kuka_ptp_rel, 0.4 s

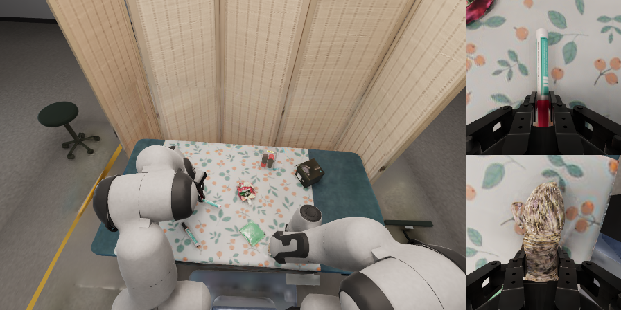R joints -9 -10 30 -174 17 165 37, 291 -172 57, 1 -1 -100, -98 -22 -1, 32. L joints 9 18 -2 -132 -29 137 93, 482 251 59, -11 -36 -92, -95 31 -1, 15. Camera -64 79 1068, 64 3 -77, 8 -100 3

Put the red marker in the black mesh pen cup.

R: PTP_REL {A1 -8.98, A2 12.13, A3 -1.89, A4 16.30, A5 -19.28, A6 -5.31, A7 2.33}
R: GRIP(0.0)
L: PTP_REL {A1 -3.14, A2 -17.89, A3 3.37, A4 -7.08, A5 25.77, A6 1.27, A7 -20.84}
L: GRIP(0.0)
